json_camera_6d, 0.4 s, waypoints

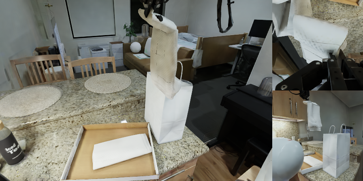R 37 -219 396, -15 47 87, -96 13 -24, 9. Camera 649, 0 -87 -49
{"arm": {"position": [0.037, -0.219, 0.396], "rotation": [0.231, 0.870, -0.435, -0.961, 0.134, -0.241], "gripper": 0.009}}

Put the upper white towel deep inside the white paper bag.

{"arm": {"position": [0.107, -0.246, 0.424], "rotation": [0.229, 0.871, -0.435, -0.961, 0.132, -0.242], "gripper": 0.000}}
